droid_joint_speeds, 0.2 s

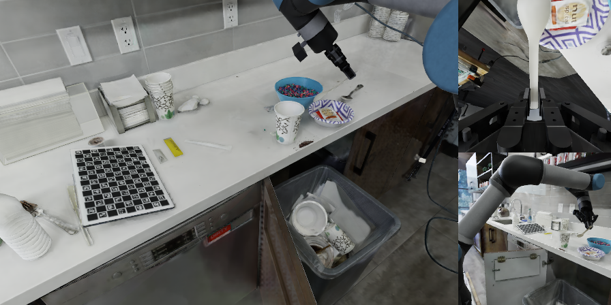R joints -193 -52 53 -65 -127 -58, 638 -159 192, -48 -50 -72, 79 -61 -10, 11. Camera 179 514 524, 67 -38 -64, -52 -85 -5

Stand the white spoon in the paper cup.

[0.53, 0.06, -0.32, 0.76, -0.72, 0.46, 1.00]
